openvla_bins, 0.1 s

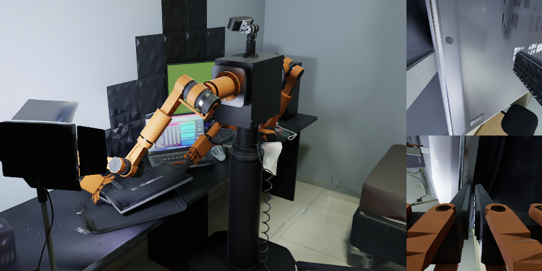R -94 162 1880, -59 73 -34, 42 64 65, 4. L -391 269 1716, 60 52 61, 57 -81 13, 73. Camera 897, 0 -94 -34

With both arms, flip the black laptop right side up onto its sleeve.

129 124 130 127 129 130 39 131 127 130 129 127 125 255
